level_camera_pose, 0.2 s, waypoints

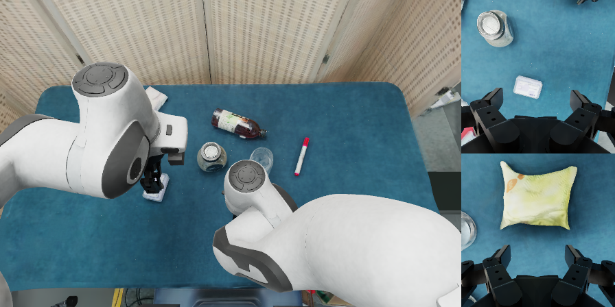R 32 817 161, 1 100 -1, -27 -1 -96, 70. L -165 614 226, 0 100 -1, 2 -1 -100, 85. Camera 879, 0 92 39, 100 0 0
R508704290501600499473499404070 L459654306500600499502499400085

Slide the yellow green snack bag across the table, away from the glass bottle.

R507706291500600500473500404070 L459653307500600499502499400085
